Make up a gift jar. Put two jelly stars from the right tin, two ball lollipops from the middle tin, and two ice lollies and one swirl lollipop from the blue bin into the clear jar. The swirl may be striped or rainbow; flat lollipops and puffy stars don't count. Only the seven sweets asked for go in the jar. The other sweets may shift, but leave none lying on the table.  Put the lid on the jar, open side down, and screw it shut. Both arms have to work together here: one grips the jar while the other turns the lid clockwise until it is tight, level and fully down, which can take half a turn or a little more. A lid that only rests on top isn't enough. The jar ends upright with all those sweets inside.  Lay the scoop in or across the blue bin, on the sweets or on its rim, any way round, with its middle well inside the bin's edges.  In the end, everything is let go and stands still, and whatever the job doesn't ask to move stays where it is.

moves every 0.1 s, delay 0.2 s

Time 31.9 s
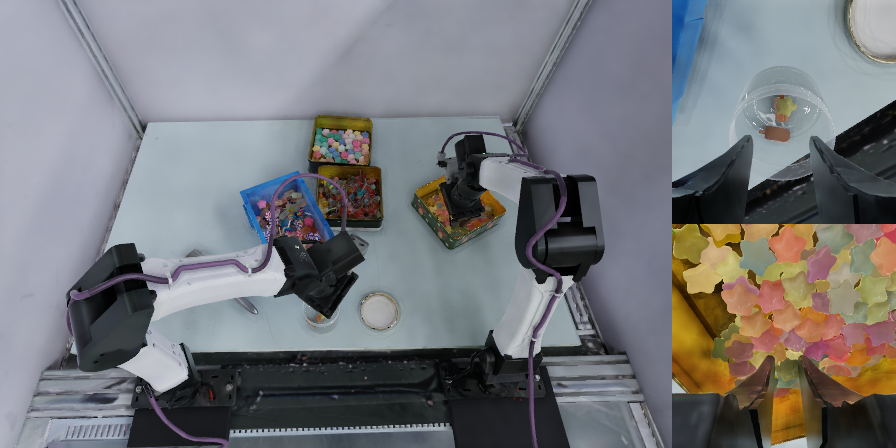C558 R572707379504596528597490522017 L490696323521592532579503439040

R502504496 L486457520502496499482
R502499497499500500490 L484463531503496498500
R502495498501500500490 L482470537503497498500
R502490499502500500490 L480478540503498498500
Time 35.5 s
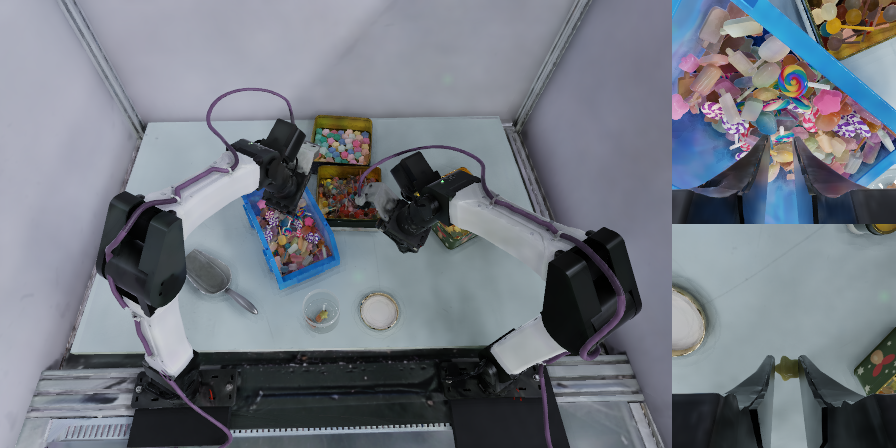C558 R533687350471593523542491590017 L471688374517590540590502457015

R471484483501481504490 L500498500
R466484479500478504490
R465487477499476503490
R472490480499480502490
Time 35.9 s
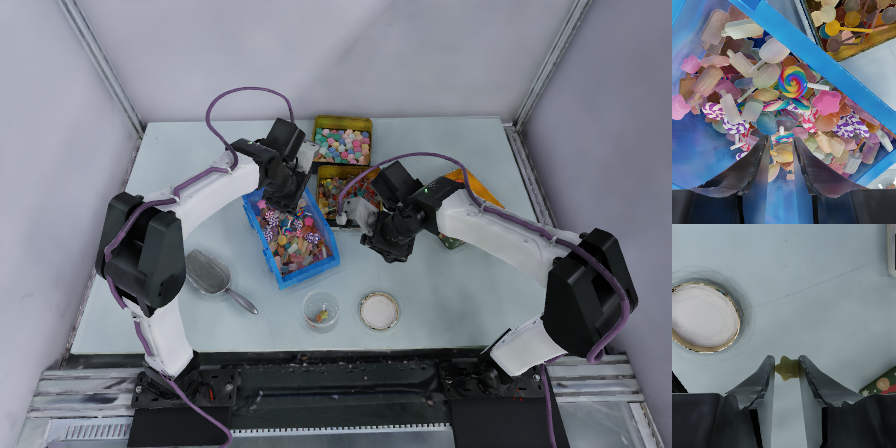C558 R524686344466593517525491597017 L472687374517590540590502457015

R468491476498477502490
R467490475498476502490
R473490480499480503490
R468489475498477503490
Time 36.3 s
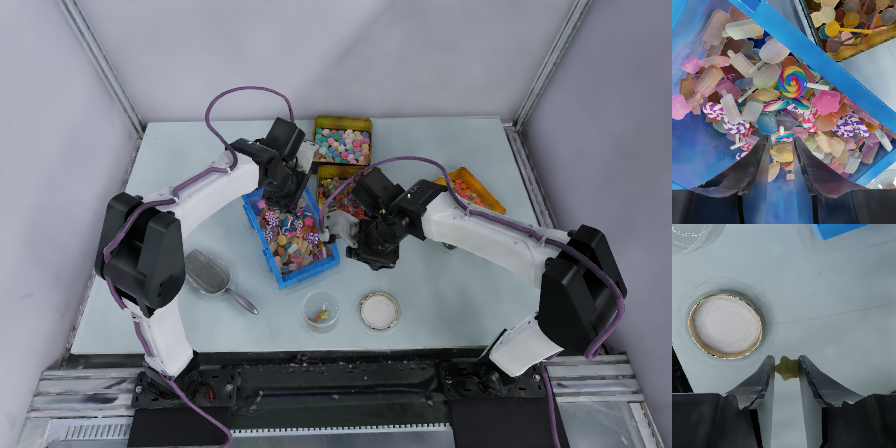C558 R516685339464593509506493600017 L472687374517590541590502457015

R468490473497476503490
R473489479498480502490
R468490474497478503490
R470490473497477502490
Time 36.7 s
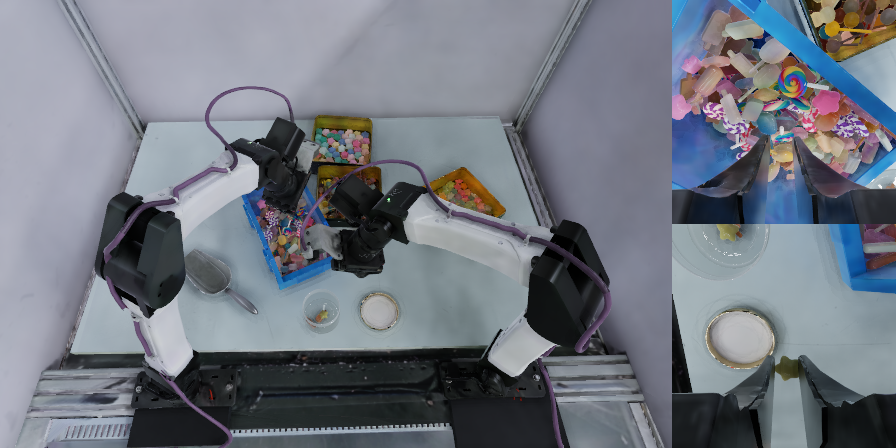C558 R508684333463593501487494599017 L472687374517590541590502457015

R474490477498480502490
R474493476497481502490
R479496477497484502490
R479496479497485502490
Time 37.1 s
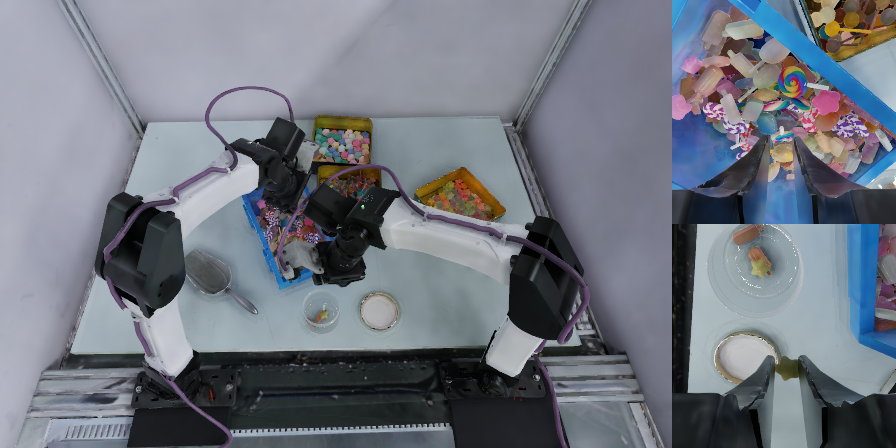C558 R499683328463593493469495595017 L472687374517590541590502457015

R482496481498487503490
R485497484498491503490
R488497486498494503490
R488497488498495503490
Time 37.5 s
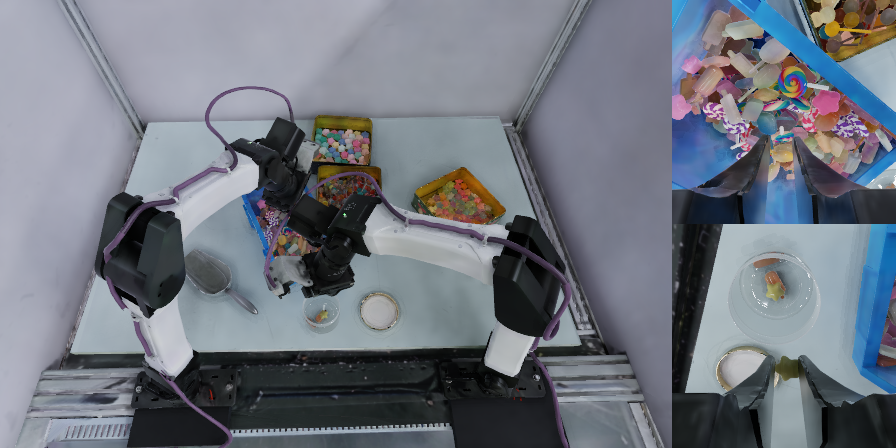C558 R495685324465593488458497591017 L472687374517590541590502457015

R487498489499496504490
R486497489499497504490
R485496490499497505490
R486498490499498504490
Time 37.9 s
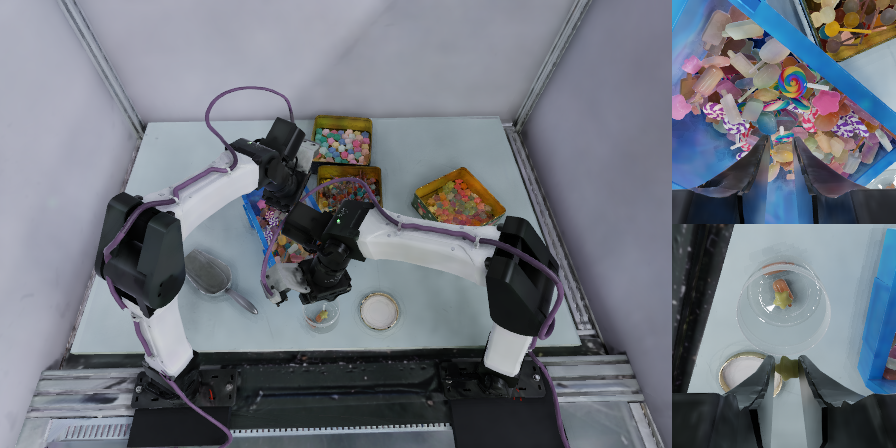C558 R493687322467593486456498590017 L472687374517590541590502457015

R488497491499498504490
R490496492499499504490
R492494493499499504490
R494494494499499503490
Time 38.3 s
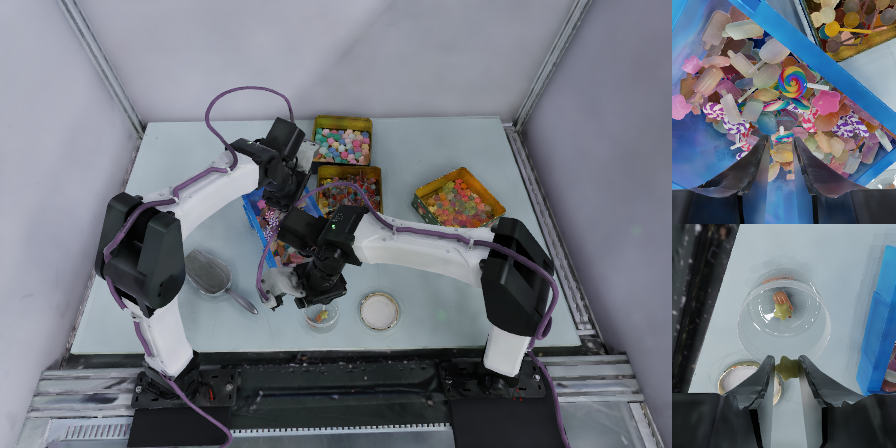C558 R491688320466593486455497589017 L472687374517590541590502457015

R495494494499499503490
R495494494499498503490
R495494494499498503490
R496494495
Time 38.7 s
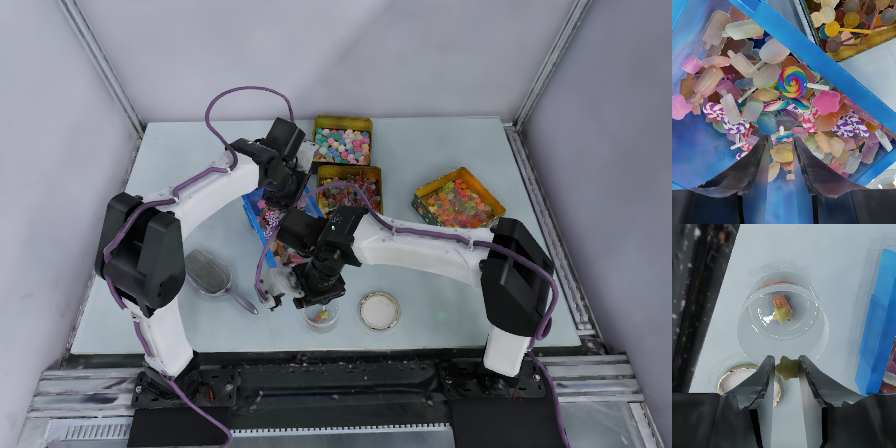C558 R490688320465593486455497589017 L472687374517590541590502457015

R497495497
R498495499
R499495500
R500495501
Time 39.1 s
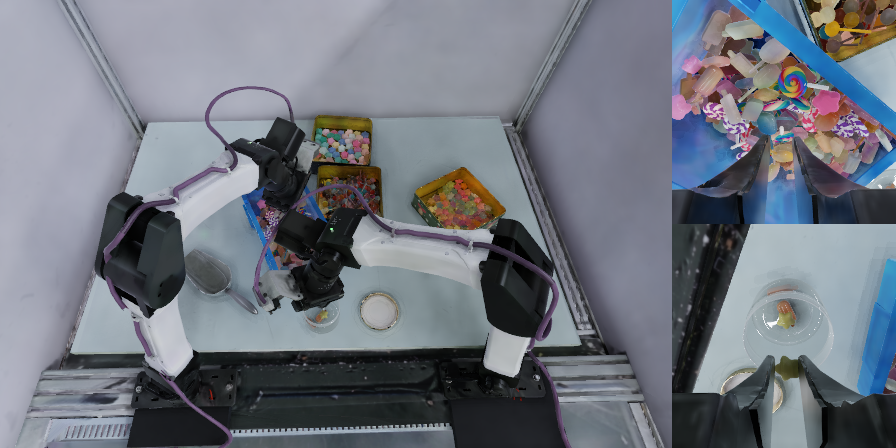C558 R490688319465592484454497589017 L472687374517590541590502457015

R500495501
R500496501
R500497501
hold
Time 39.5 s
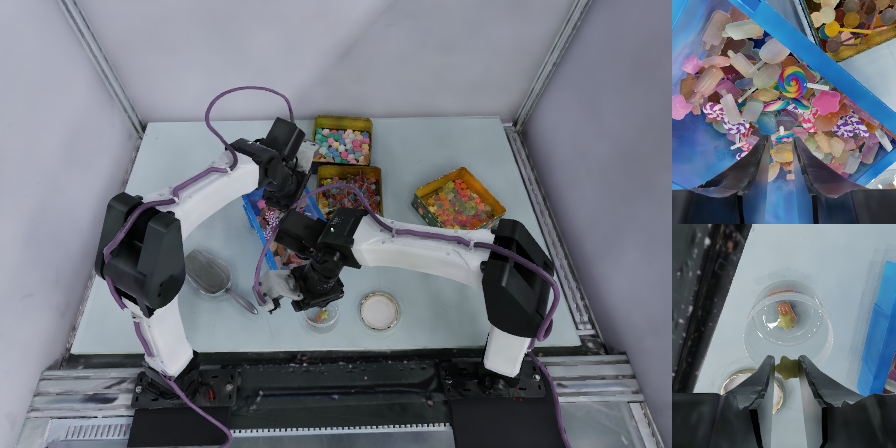C558 R489687318464592484454497589017 L472687374517590541590502457015

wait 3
R500511501 L499507498497500501500
R500521501 L498514496495500502500
R501532501 L497521496494500503500
R504541499 L497527495492500504500
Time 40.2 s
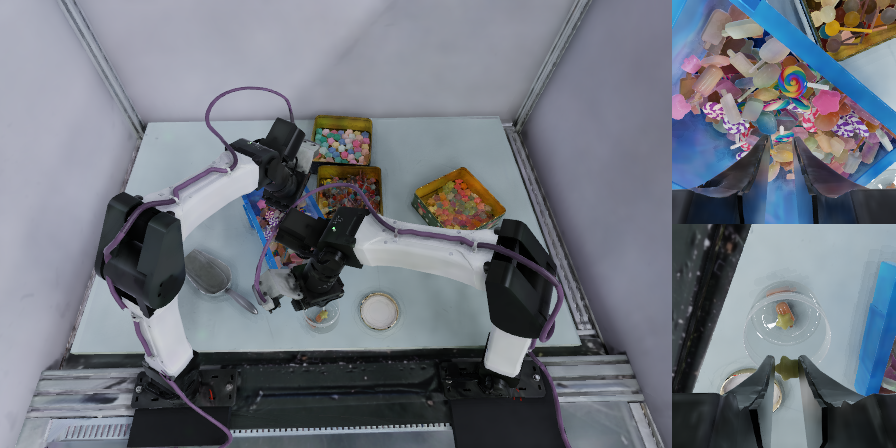C558 R489687319462591485454496589017 L471687374517590540590502457015

R503543499 L497531495491500505500
R501543500 L497531495491500505500
R501535501499500497490 L497528495492500505500
R502528500499500497490 L497523495493500504500
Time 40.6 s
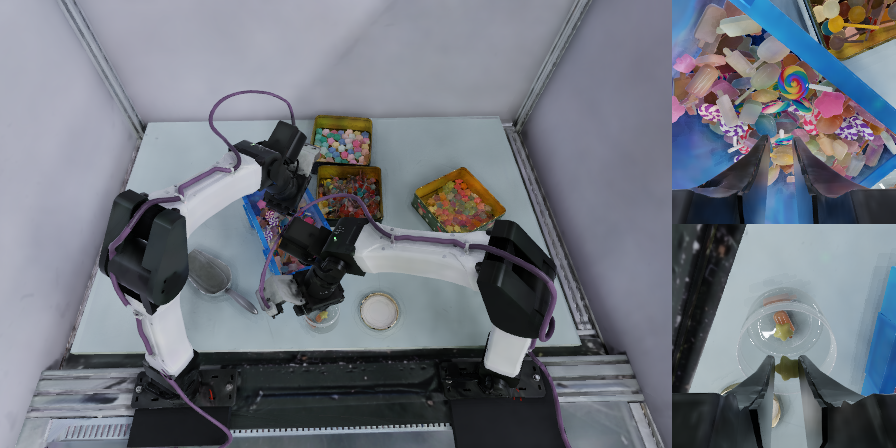C558 R489694319461591486454495589017 L471691374515591538590503457015

R503519499499500497490 L497519496494500503500
R505517499498501496490 L498516496495500503500
R507517497498500495490 L498515496495500503500
R508517497498500495490 L498514496495500503500
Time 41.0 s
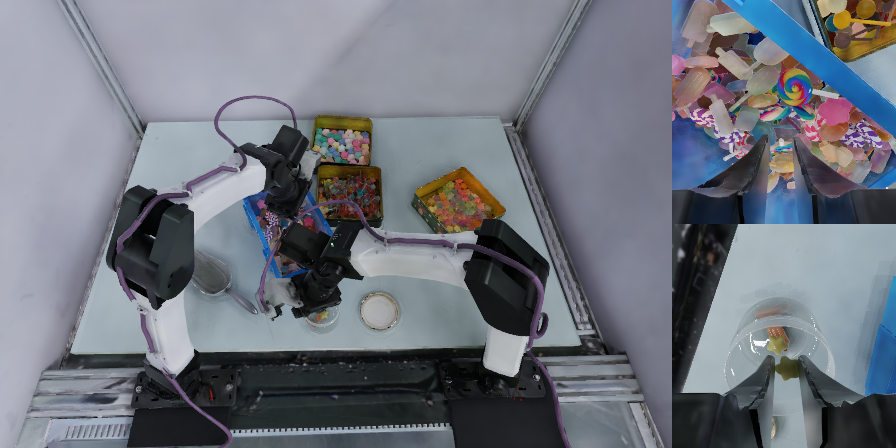C558 R487697319460591486454493589017 L471694373514593535590503457015

R508516497498500495514 L497514496495500502500
R507512498498500497509 L498514496495500502500
R503505499499500498508 L498511497496500502500
L498507497497500502500
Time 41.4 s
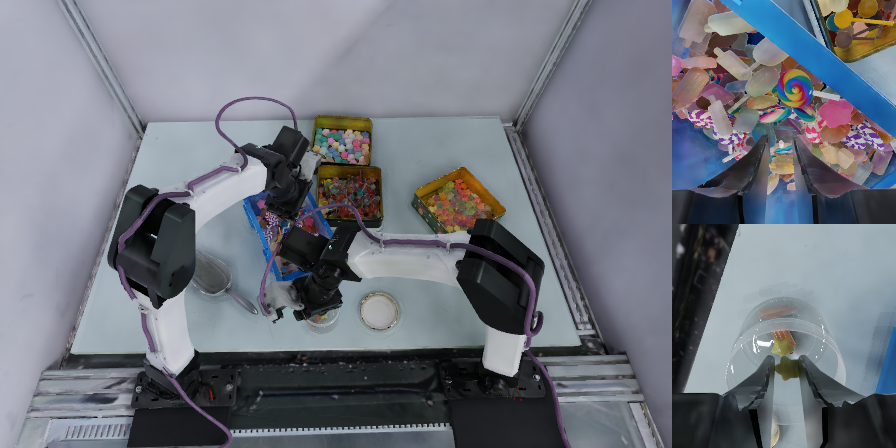C558 R489701319463592485454496589022 L471695373514593534590503457015

L498502499
R499499501
R500499501
R499487501
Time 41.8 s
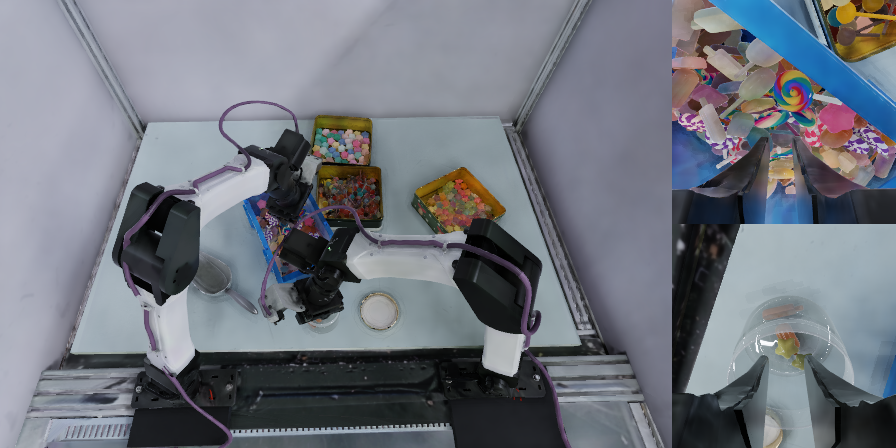C558 R490702318464592484454497589026 L471697372513594531590502456015

R499476501
R499463501501502501500 L500500501500500500486
R498454501501505502500 L500500501500500500486
R501449501501512503500 L500500501501500500492
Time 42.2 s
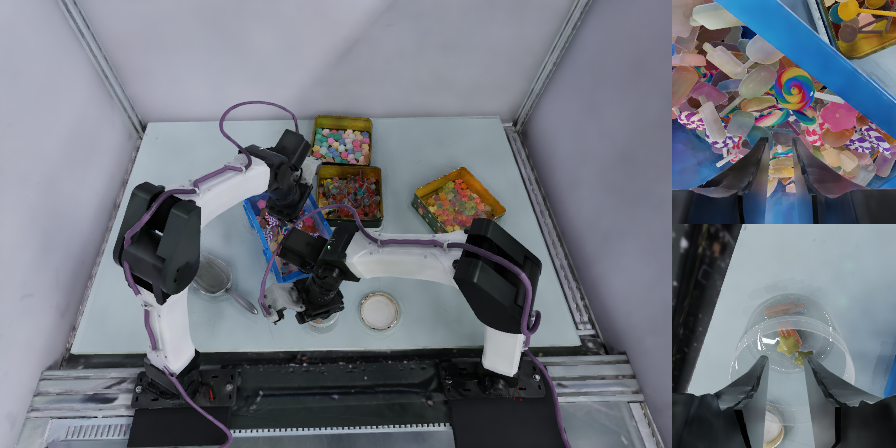C558 R490701318465592484454498589026 L471697372512594530590502456015

R502444501502520504500
R506448506502525504486 L500495502503500499500
R510455510502529504486 L500489503504500498500
R517468518502530504490 L501481503506500497499
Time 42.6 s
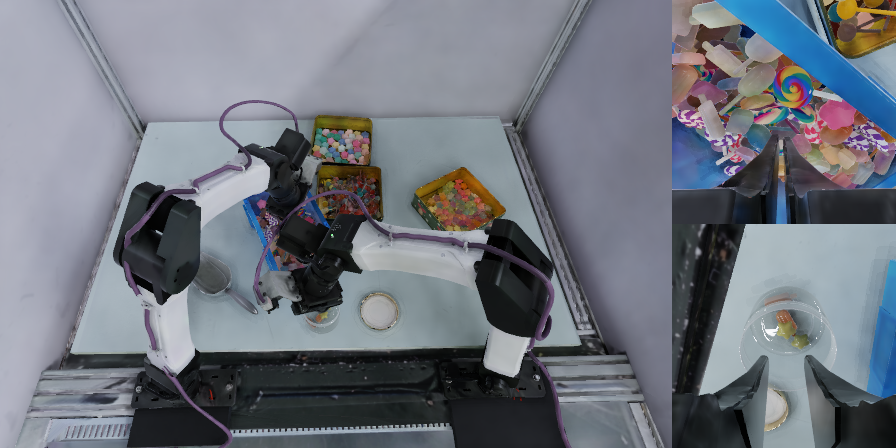C558 R489690318462591487462497592024 L471697372512595530590502456001

R523478525502531503500 L501473504508500496499
R530488532503532503500 L501458504512500494499
R531494534503531503500 L501444504515500492499
R522496526503524503500 L501446504515500492499
